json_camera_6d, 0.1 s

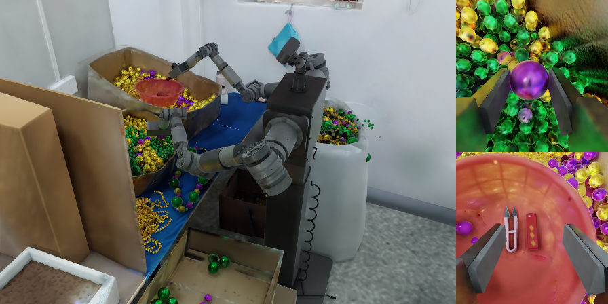R -317 -415 2353, -65 32 69, 51 -48 71, 44. L -335 -80 2124, -21 28 94, 98 -2 22, 29. Camera 1258, 0 -83 -56
{"right": {"position": [-0.317, -0.415, 2.353], "rotation": [-0.559, -0.815, -0.153, 0.513, -0.484, 0.709], "gripper": 0.044}, "left": {"position": [-0.335, -0.080, 2.124], "rotation": [-0.081, -0.959, 0.272, 0.975, -0.020, 0.220], "gripper": 0.029}}

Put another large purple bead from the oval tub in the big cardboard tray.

{"right": {"position": [-0.317, -0.415, 2.353], "rotation": [-0.558, -0.815, -0.152, 0.513, -0.484, 0.709], "gripper": 0.043}, "left": {"position": [-0.334, -0.086, 2.119], "rotation": [-0.081, -0.959, 0.272, 0.975, -0.020, 0.220], "gripper": 0.023}}
